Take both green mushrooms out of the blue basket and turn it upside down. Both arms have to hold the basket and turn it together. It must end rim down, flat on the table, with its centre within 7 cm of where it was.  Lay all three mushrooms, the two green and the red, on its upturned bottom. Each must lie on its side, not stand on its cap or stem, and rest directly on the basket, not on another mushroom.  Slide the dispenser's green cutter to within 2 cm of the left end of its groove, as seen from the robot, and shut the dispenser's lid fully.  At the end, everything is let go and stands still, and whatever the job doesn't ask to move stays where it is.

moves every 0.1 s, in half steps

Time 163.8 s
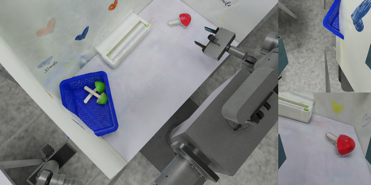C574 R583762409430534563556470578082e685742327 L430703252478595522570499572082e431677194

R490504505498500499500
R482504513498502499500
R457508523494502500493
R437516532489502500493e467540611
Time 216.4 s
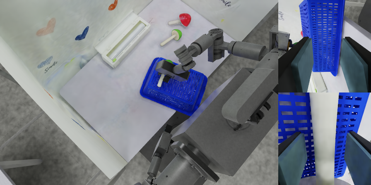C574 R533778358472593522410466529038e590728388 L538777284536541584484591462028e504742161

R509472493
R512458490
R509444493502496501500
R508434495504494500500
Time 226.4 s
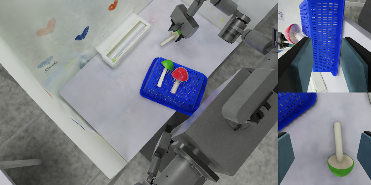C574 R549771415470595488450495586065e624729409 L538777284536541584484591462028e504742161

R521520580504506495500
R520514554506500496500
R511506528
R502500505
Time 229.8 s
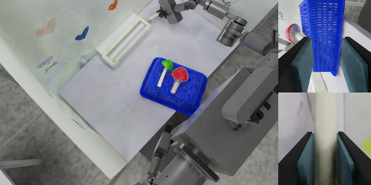C574 R527790465449575542452434558018e620731406 L538777284536541584484591462028e504742161

R430500538519508529500
R445506527512506519500e459486495
R458510521505504510500e457476501
R475514516
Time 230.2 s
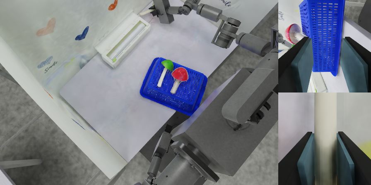C574 R517792471443565550463425554018e612730404 L538777284536541584484591462028e504742161

R481510510
R487506506
R495502502
hold
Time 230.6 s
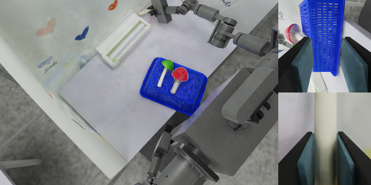C574 R515793472443565550463425554018e607728403 L538777284536541584484591462028e504742161

hold
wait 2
R497500497
R491500495
R483500487
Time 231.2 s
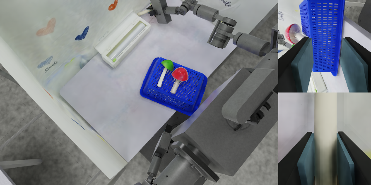C574 R514793471442565550463425555018e606728402 L538777284536541584484591462028e504742161

R477498481
R474494479
R474490479
R482474485
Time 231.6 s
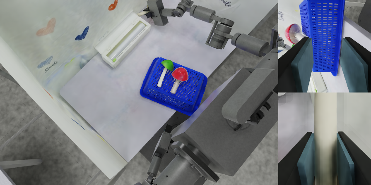C574 R508792467442565550463425555018e603727402 L538777284536541584484591462028e504742161

R491460490
R498456489
R499452485
R512456479e541490528
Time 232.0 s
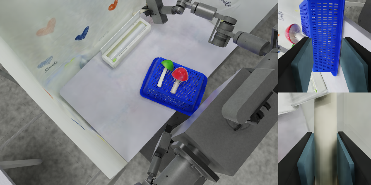C574 R507781463442564550463425555018e607726404 L538777284536541584484591462028e504742161

R523464472e551494530
R531484480
R525492484
R514498490
